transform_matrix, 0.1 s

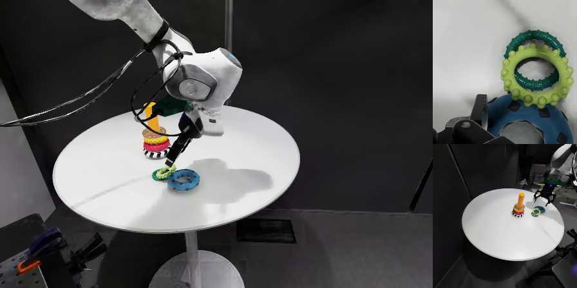R 547 69 80, -24 44 -87, 88 48 0, 88. Camera 188 -476 485, 61 62 -49, 71 -70 -1
matrix: -0.417 0.876 -0.241 0.547 0.760 0.482 0.436 0.069 0.498 -0.001 -0.867 0.080; gripper: 0.088

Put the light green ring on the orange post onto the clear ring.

matrix: -0.415 0.878 -0.238 0.546 0.762 0.478 0.437 0.070 0.498 0.000 -0.867 0.078
